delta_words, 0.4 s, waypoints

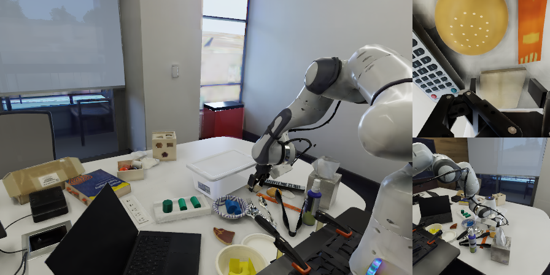R 266 656 1096, -14 98 16, -75 0 -66, 73. Camera 664, 1 34 94, 100 -3 0

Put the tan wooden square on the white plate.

R down 1 away 2 tipaway 0 open 1
